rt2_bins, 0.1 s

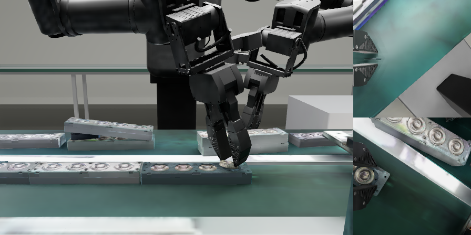R 404 103 38, -10 26 -96, 85 52 5, 34. L 186 184 17, -14 -16 -98, -76 64 0, 19. Camera 929 -3 241, -97 0 -24, 0 100 0

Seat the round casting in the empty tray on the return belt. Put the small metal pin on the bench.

0 128 128 128 128 128 128 255 127 128 128 128 128 128 207
